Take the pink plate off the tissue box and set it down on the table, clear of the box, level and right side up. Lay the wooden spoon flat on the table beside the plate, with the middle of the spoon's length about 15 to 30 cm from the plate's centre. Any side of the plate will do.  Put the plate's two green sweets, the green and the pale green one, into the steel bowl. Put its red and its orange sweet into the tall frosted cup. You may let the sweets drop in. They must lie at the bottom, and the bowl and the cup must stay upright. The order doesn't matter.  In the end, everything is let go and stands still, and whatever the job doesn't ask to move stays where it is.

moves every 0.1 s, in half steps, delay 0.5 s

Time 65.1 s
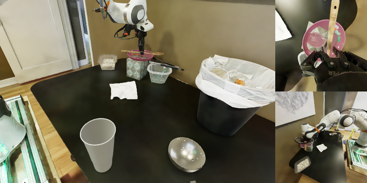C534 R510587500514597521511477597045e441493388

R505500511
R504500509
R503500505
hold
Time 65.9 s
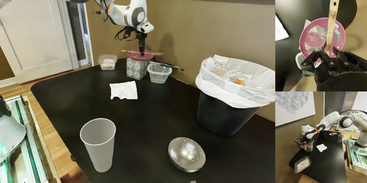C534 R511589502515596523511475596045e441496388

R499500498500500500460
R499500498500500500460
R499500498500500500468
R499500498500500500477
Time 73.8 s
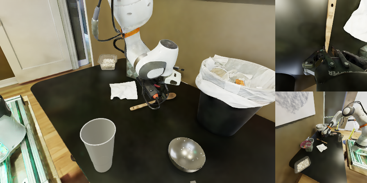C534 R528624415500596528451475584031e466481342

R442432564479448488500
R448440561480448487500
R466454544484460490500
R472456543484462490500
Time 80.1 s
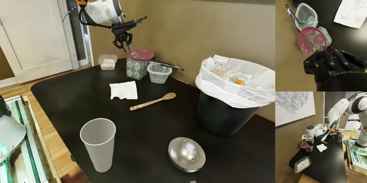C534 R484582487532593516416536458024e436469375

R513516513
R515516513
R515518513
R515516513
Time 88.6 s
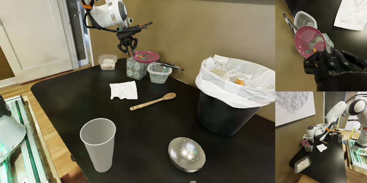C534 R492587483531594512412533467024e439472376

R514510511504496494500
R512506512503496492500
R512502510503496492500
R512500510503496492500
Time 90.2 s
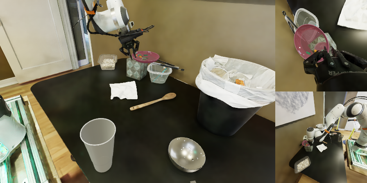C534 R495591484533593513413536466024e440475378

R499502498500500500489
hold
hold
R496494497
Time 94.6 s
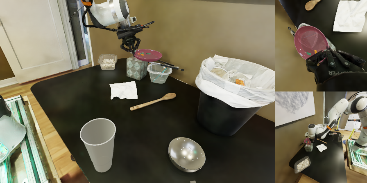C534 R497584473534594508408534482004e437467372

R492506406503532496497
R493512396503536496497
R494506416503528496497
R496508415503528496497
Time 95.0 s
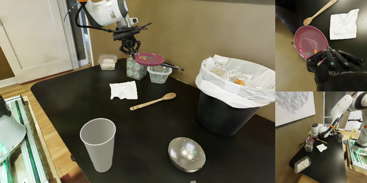C534 R497584458534594501406534498004e434461367

R497510412503530496497
R496516402503534496497
R497510421504528496497
R496512419504528496497
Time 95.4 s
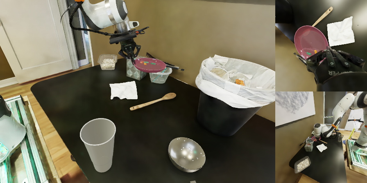C534 R497586446534594494407534511004e432457364

R496514415504530496497
R497520403504534494497
R498512423502526495497
R499514420502526495497
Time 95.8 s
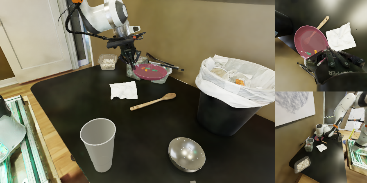C534 R497590435532594489409534524004e432456361

R498516419504528494497
R499520407504532494497
R499514425504524494497
R498516423502526495497
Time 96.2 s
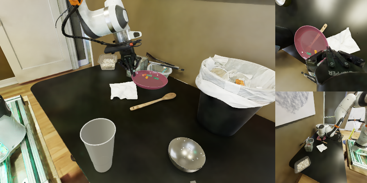C534 R497594424530594484414534538004e432455360

R498518419502528495497
R498524410502532495497
R498518428504524494497
R499522425504526494497
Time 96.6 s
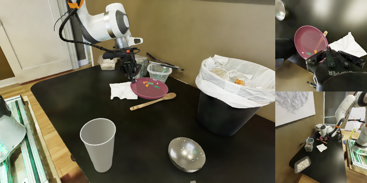C534 R498598413527594480420534550004e432454358

R498526423502528495497
R498534414502532495497
R498528432502526495497
R499538434502526495497
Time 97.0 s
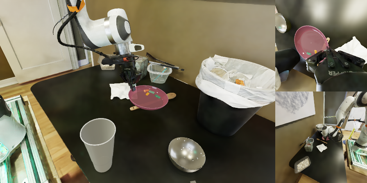C534 R498603402524594476428534560004e433454357

R497544435502528495497
R497546435503528496497
R498538450503520496497
R499538462503516496497
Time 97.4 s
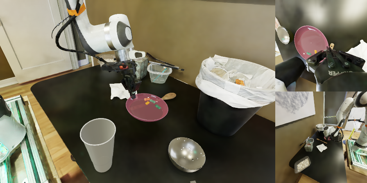C534 R498607391521594473438535570004e435455356

R498536474502516495497
R498536479500514496497
R500534482500512496497
R505530487500510496497
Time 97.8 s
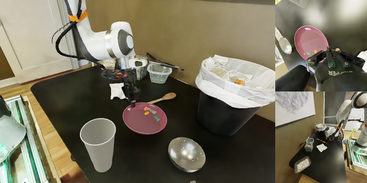C534 R498612382518594470448535578004e438456356

R506526490502506495497
R508524494502504495497
R507524496
R507524496
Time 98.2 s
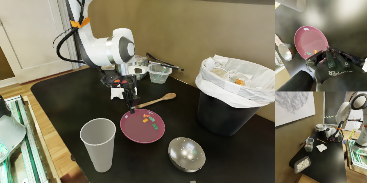C534 R497617378515594469454535582004e440459357

R508522498
R505516497
R505510497
R505508497
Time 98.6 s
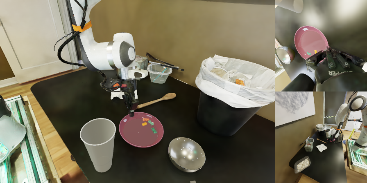C534 R497621376514594469456534583004e442461358

R504508498
R504508498
R504508498
R502506499
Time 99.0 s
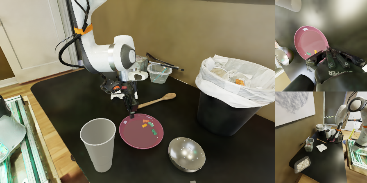C534 R497623376514594469457534583004e444462359

R500504500
hold
hold
hold
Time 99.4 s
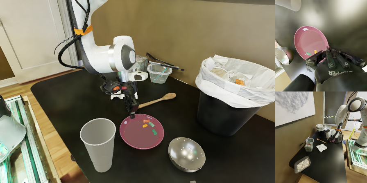C534 R498623376515594469457535584004e444463359

hold
R498500501500500500521
R498500501500500500521
R498500501500500500519
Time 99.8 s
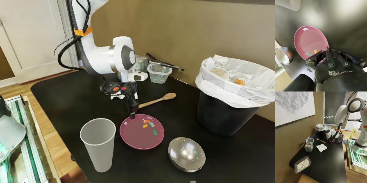C534 R498623376516594469458535583004e444463360

R500496500500500500511
R500480504
R498466510
R503440510506500504500
R505414511513500509500
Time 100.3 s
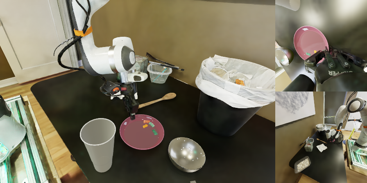C534 R498624376516594469458535584019e444463360

R527418491523500515500
R542430464527500518500
R549448447528498520500
R533466455523498515500
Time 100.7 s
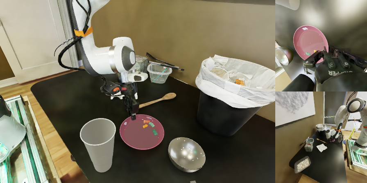C534 R498624377517594470458535584025e444463359

R523486469522498514500
R514496484520498513500
R512502492520496513500
R514506493517496512500
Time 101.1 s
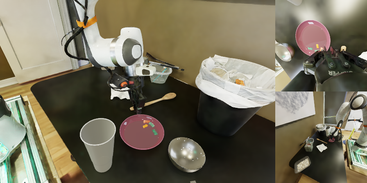C534 R505615377512597479457524587025e444459352

R517508494516498510500
R516508497513498509500
R515506499512498507500
R513504500512498507500
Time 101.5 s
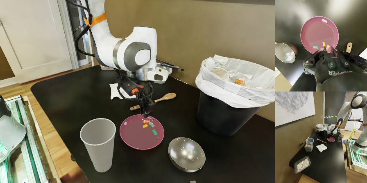C534 R511613371507599489456513589025e447458342

R513504500512498507500
R513502500512498505500
R510500502509498505500
R504498504506498504500
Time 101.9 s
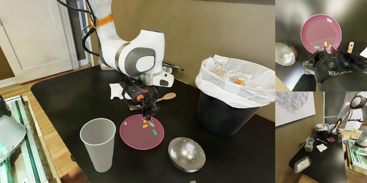C534 R514615368503600494455507589025e450460337

R500496509506498504500
R498494510506498504500
R498492510506500504500
R499492507506500504500
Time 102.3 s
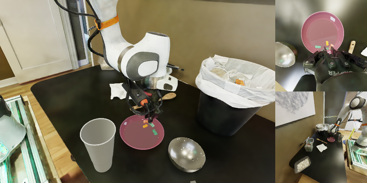C534 R516616367501600498455503589025e452461335

R499494503
R499496498
R497496499
R497498499
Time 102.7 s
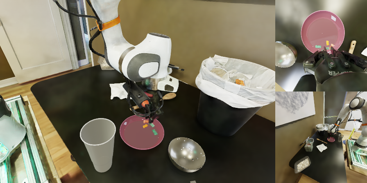C534 R516616367501600499455502589025e453462334

R496498500
R496498500
hold
hold
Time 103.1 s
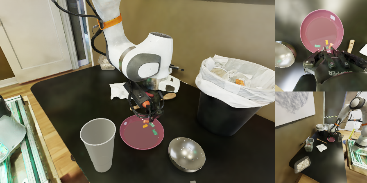C534 R517616368500600501455499589025e453462333

hold
hold
hold
R496504496499486498500
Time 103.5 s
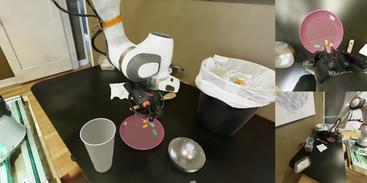C534 R516616368500600502454498589025e453462332

R489510492499472498500
R483516488499460498500
R478524486499454498500
R478530486499454498500
R479534488501456497500
R487528495503468496500
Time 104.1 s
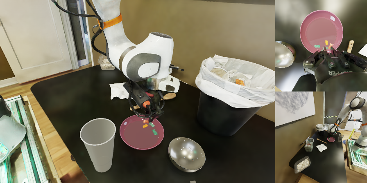C534 R516616368499600501452498588025e453462332

R491528500504480496500
R496528502504488496500
R496526502503492496500
R498528501503494496500
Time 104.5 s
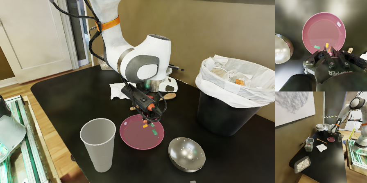C534 R514618366498600499435499576025e454462332

R502528499503496496500
R506530499502496495500
R508528498502496495500
R511524499502496495500
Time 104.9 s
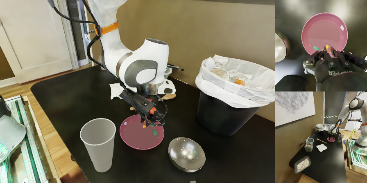C534 R512620366498600499428499569025e455463331

R511520499502498495500
R512516501502498495500
R510514502502496495500
R510512502502496495500
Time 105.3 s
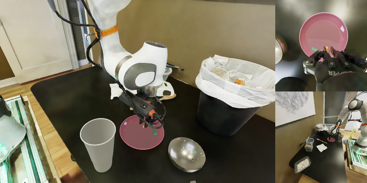C534 R511623366497600500427498569025e456465331

R509512500502496495500
R506512499
R504510500
R503506501
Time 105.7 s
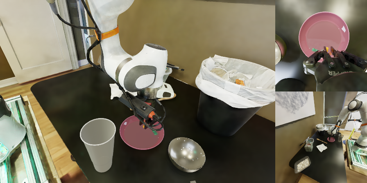C534 R511624366497600500427498569025e457466331

hold
hold
hold
hold
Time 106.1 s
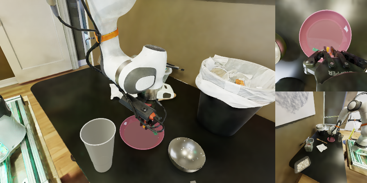C534 R512625365499600501426499567025e458466331

hold
hold
hold
hold
hold
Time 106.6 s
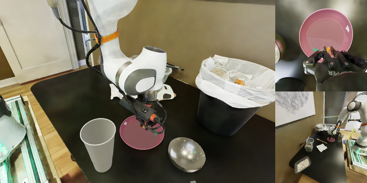C534 R512626365499600501426499567025e458467331

R498498501500500500476
R498498501500500500476
R497500499500500500478
R497500499500500500488
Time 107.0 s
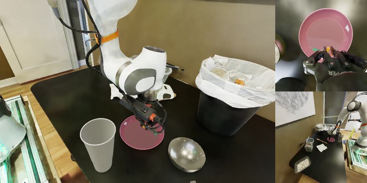C534 R512626366499600501426499568025e458467331

R497482499500500500490
R497466499500500500490
R496434496500496500490
R491404491500490500490
